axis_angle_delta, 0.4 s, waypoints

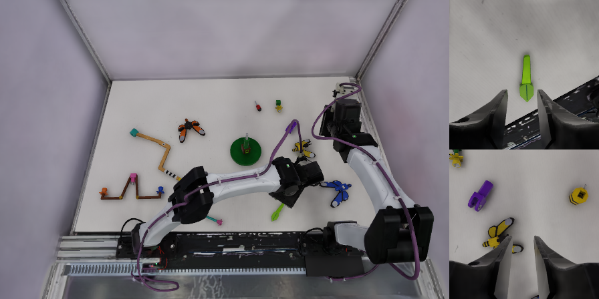R 363 -315 181, 79 -13 -59, -15 -99 2, 26. L 141 -154 73, 22 -20 -96, -60 -80 3, 32. Camera -150 17 968, 48 2 -88, -1 -100 -3

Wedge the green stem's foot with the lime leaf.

right position: 0.1 0.0 0.1; rotation: 0.05 -1.00 0.00 0.3; gripper: 2.6
left position: -1.5 0.3 -1.4; rotation: 0.88 0.37 -0.30 3.5; gripper: 3.2
